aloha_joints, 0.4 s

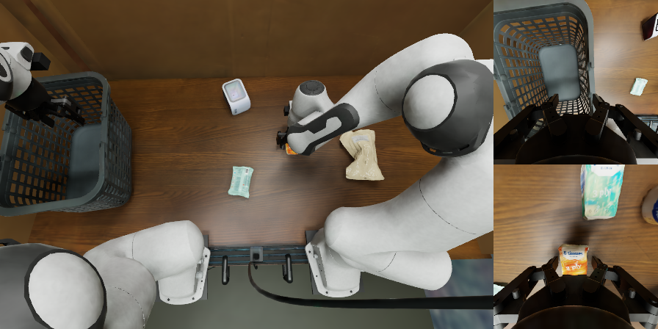R joints -26 21 33 -148 -29 157 -12, 394 -163 21, -11 0 -99, 0 -100 0, 72. L joints 15 -26 18 -137 9 112 -17, 339 503 355, -1 0 -100, 0 -100 0, 72. Camera 7 38 907, 33 -1 -94, -4 -100 0
[0.257, -0.450, 0.320, -2.385, 0.149, 1.947, -0.292, 0.84, -0.449, 0.375, 0.574, -2.576, -0.499, 2.743, -0.207, 0.85]

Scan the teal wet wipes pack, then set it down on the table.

[0.257, -0.450, 0.320, -2.385, 0.149, 1.947, -0.292, 0.84, -0.453, 0.363, 0.580, -2.578, -0.491, 2.736, -0.213, 0.85]
